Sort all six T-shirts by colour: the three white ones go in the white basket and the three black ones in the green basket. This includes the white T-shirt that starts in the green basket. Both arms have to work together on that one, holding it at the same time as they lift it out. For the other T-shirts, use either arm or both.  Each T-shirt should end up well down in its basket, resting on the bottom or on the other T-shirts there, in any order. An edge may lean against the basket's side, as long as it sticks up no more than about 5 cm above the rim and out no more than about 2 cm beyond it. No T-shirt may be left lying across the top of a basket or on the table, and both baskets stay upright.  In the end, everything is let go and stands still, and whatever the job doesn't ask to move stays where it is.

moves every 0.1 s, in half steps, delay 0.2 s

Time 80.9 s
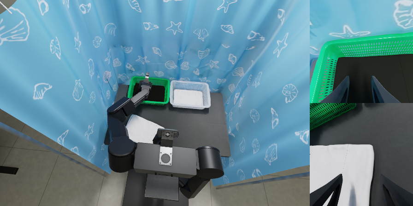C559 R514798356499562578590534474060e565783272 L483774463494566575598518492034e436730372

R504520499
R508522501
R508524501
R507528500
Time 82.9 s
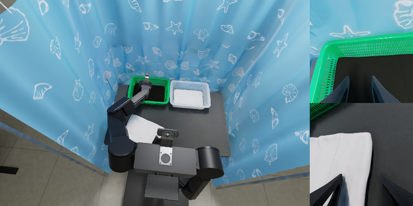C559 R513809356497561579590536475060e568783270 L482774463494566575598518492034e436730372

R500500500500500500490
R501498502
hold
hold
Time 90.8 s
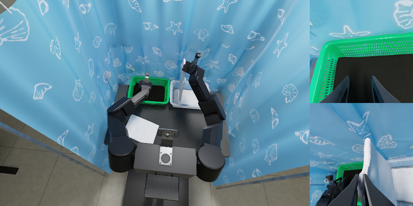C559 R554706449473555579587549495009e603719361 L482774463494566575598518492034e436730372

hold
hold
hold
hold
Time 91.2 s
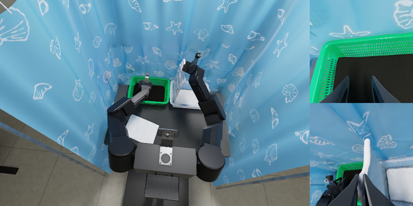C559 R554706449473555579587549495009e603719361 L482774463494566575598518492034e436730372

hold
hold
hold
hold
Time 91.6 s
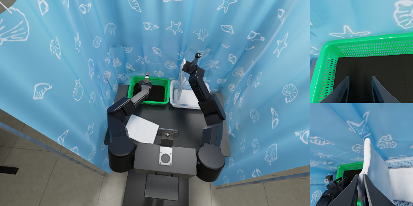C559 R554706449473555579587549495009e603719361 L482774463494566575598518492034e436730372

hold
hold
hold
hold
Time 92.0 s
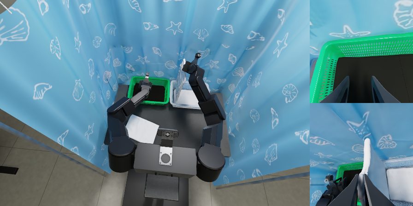C559 R554706449473555579587549495009e603719361 L482774463494566575598518492034e436730372

hold
hold
hold
hold
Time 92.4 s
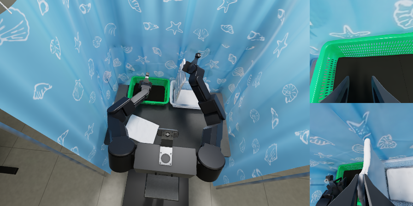C559 R554706449473555579587549495009e603719361 L482774463494566575598518492034e436730372

hold
hold
hold
hold
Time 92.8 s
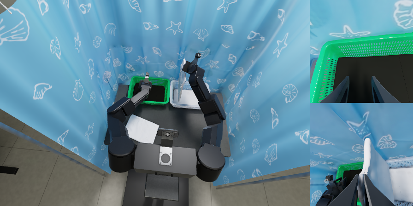C559 R554706449473555579587549495009e603719361 L482774463494566575598518492034e436730372

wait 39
R503512505
R508524511497500500492
R499550520493500500492
R491572529488500501492
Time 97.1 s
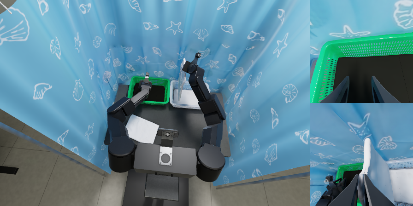C559 R554705450474554580587548496009e603720362 L482774463494566575598518492034e436730372

R457572525487496502492
R435566519487498499492
R451546507490498500492
R480532502494498499492
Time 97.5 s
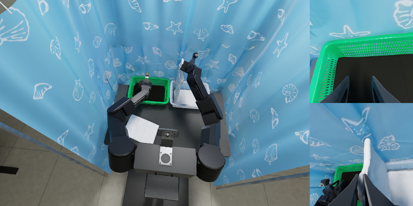C559 R550712455474556578588548495009e599721363 L482774463494566575598518492034e436730372

R507528503
R515528504
R540548499494500492492
R564568494492500486492
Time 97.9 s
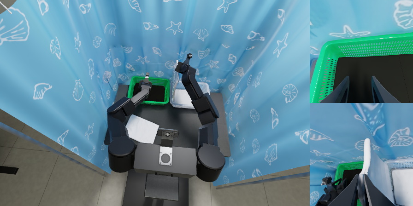C559 R544715456472558577588547496009e595721365 L482774463494566575598518492034e436730372

R591584490492506479492
R588588487493504476492
R578584487492500471492
R578580487494502467492
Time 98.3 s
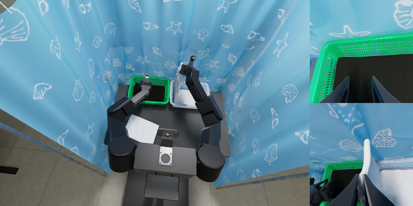C559 R555723456479561576593538495009e601723361 L482774463494566575598518492034e436730372

R586584486495502465492e540522467
R589594484494502463492e538526464
R591606480490504465492
R595610482489504464492
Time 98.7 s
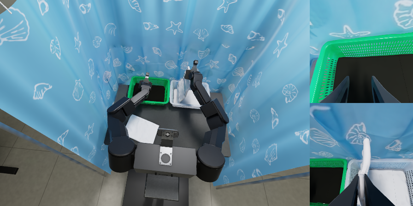C559 R569733455494564576599515496009e609724356 L482774463494566575598518492034e436730372

R597614481489504466492
R597618478489504466492
R594620478490504468492
R590622479488504469492
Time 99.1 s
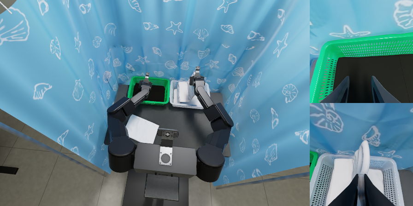C559 R583748454510564576599490495009e615726351 L482774463494566575598518492034e436730372

R584626478489506471492
R582626474489506474492
R578622472488506476492
R575614474490506478492e495536482
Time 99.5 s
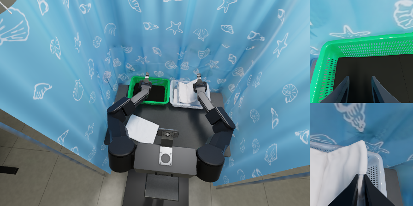C559 R598767454525561575595468494009e617730348 L482774463494566575598518492034e436730372

R562600474489504481492e491534484
R550592474489506488492
R528566481493504493492
R522552482492504496492
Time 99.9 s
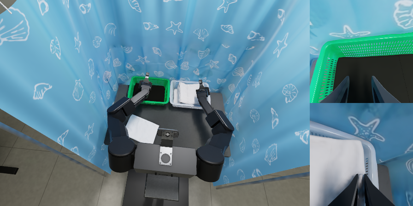C559 R609780452533558574590456494009e616734346 L482774463494566575598518492034e436730372

R516538481493502497492
R513534481493502497492
R510530483493502497492
R510530483494502499492
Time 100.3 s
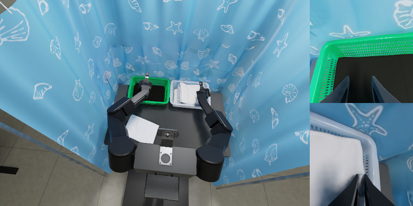C559 R611784452535559573589454494009e615735346 L482774463494566575598518492034e436730372

R510530483
R507528483
R507526485
R505518489
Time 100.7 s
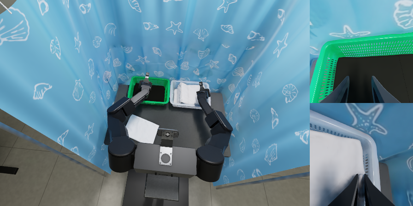C559 R611785452536559573589454494009e615735346 L482774463494566575598518492034e436730372

R505508494
R502504496
R499504498
hold
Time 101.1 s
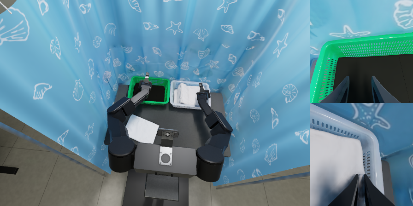C559 R612787450536560572589454494009e615736346 L482774463494566575598518492034e436730372

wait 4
R504490499
R509480499
R514460500502500503492
R526440499503500505492
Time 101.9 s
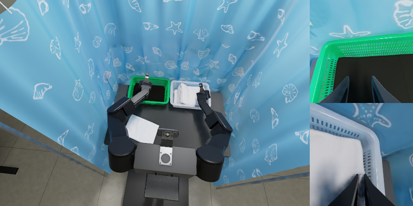C559 R612788450536560571589454494009e615736345 L482774463494566575598518492034e436730372

R534438503506498508492
R540442509509498509492
R535460512507500507492
R526476513509502506492
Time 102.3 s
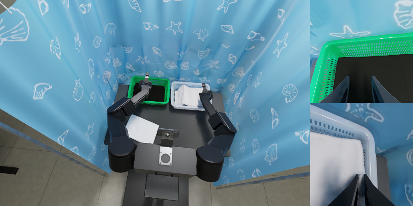C559 R617786447534564569590457496009e620734342 L482774463494566575598518492034e436730372

R513486515507502503492
R508496511
R504494512
R496492512
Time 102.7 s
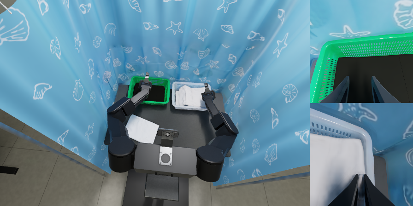C559 R620785447532564570591459496009e621733341 L482774463494566575598518492034e436730372

R496488512
R496484512
R498482511
R498484511
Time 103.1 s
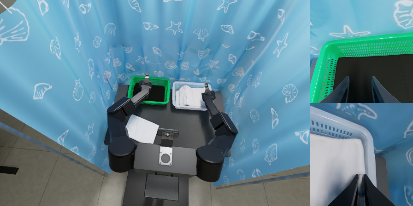C559 R620786447532563570591459496009e621734342 L482774463494566575598518492034e436730372

R498484511
R498484511
R499486508
R500488507
R500488507
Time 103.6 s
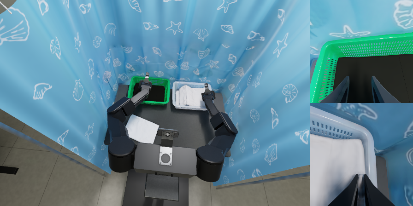C559 R620786448532563570591459495009e621734342 L482774463494566575598518492034e436730372

R499490506
R501490504
R501490504
R501492504
R500494503
hold
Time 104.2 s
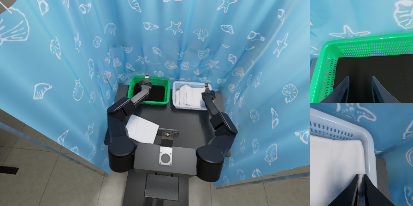C559 R620786448532563571591459495009e621734342 L482774463494566575598518492034e436730372

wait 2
L521502495498500497507
L539502490495500493507
L582504481492502486517
L618506473488504479514
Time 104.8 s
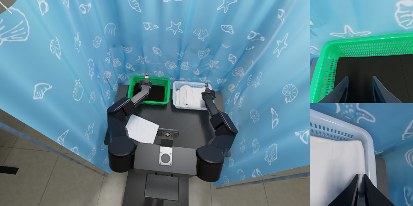C559 R620785448532563571591459495009e621733342 L483774463493567574598517493040e438730373

L635508469487506478520
L626508471488504479514
L614510471486500480520
L611512471485502479514
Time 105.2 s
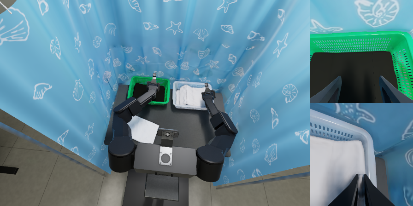C559 R620785448532563571591459495009e621733342 L503774459503571570599505490061e447732374

L616512470485504479520
L614512471485502481513
L599528474486502483515
L586540479487502485509
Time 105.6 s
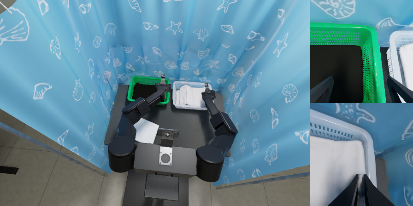C559 R620785448532563571591459495009e621733342 L524775453514577563599490489086e461734375

L544554489488500494507
L518570495489498498500
L502574496490498500500
L498570494491498501500
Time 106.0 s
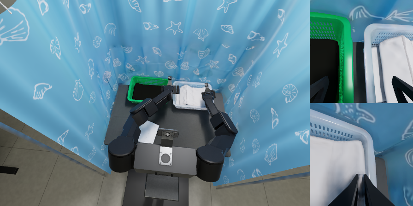C559 R620785448532563571591459495009e621733342 L538780452522578558598482488098e472735374

L501556492493498500500
L506546491492500499500
L509534491494500499500
L506526491
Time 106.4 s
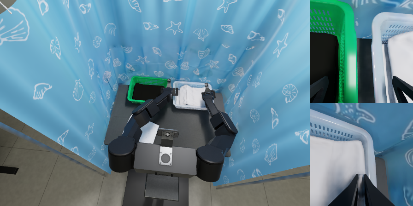C559 R620785448532563571591459495009e621733342 L538790453521580556598482489099e475736373

L508516490
L509512489
L512512489
L512512489
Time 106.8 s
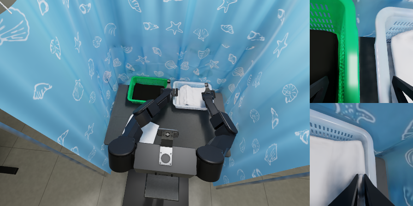C559 R620785448532563571591459495009e621733342 L537792453520580556598483489099e477736373

L511512488
L508510490
L504506495
L504498499
L503498500
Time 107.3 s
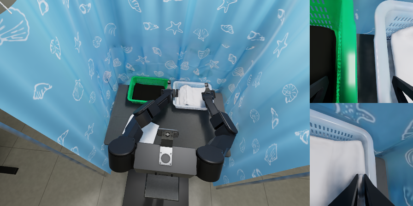C559 R620785448532563571591459495009e621733342 L538794452521581555598482490099e477737373

hold
hold
hold
R500500500 L497498502
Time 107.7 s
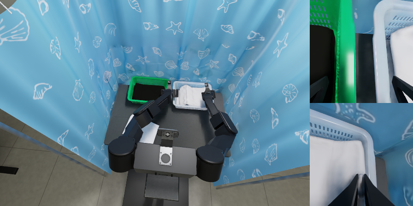C559 R620785448532563571591459495009e621733342 L539794451521581555598482489099e477737372

R501498502 L492498503
L483498504
R500496503 L476498507
R500496503 L469498507
R500496503 L461502508
R500496503 L466504507
L469506505
